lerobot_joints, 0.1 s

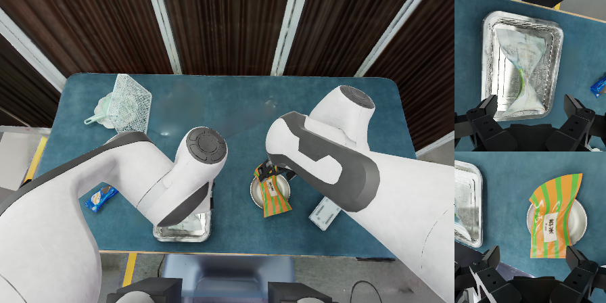R joints 2 -3 5 -146 25 130 -70, 387 -139 151, -22 29 -93, 21 -92 -33, 85. L joints -10 -11 -17 -154 15 134 89, 342 119 153, -3 28 -96, -13 95 28, 85. Camera 198 -11 831, 36 2 -93, 3 -100 0
{"right_j1.pos": 2.4, "right_j2.pos": -2.9, "right_j3.pos": 5.5, "right_j4.pos": -146.2, "right_j5.pos": 24.8, "right_j6.pos": 129.9, "right_j7.pos": -69.8, "right_grip.pos": 100, "left_j1.pos": -10.4, "left_j2.pos": -10.9, "left_j3.pos": -17.2, "left_j4.pos": -154.3, "left_j5.pos": 14.8, "left_j6.pos": 134.1, "left_j7.pos": 89.1, "left_grip.pos": 100}

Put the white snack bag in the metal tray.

{"right_j1.pos": 2.2, "right_j2.pos": -2.5, "right_j3.pos": 5.4, "right_j4.pos": -145.9, "right_j5.pos": 24.2, "right_j6.pos": 129.6, "right_j7.pos": -69.3, "right_grip.pos": 100, "left_j1.pos": -10.7, "left_j2.pos": -9.6, "left_j3.pos": -17.1, "left_j4.pos": -153.1, "left_j5.pos": 14.5, "left_j6.pos": 133.7, "left_j7.pos": 88.9, "left_grip.pos": 100}
